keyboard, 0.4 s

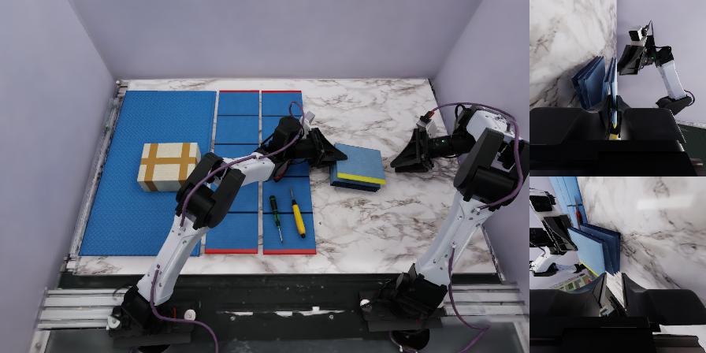R 391 790 488, -78 60 18, 61 80 -3, 29. L 218 770 502, 96 20 22, 20 -98 2, 7. Camera 851, 0 87 49, 100 0 0

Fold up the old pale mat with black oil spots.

R> a1 w1 j1 L> f2 w1 x7
